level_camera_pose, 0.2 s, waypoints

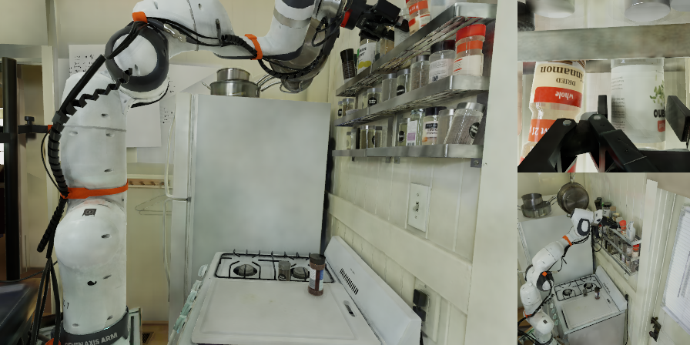R 347 -324 670, 92 37 -10, 11 0 99, 53. Camera 473, 0 8 100, 100 -5 0
R587419418592537490511500599053

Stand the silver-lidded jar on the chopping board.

R584418418592537490511500599054
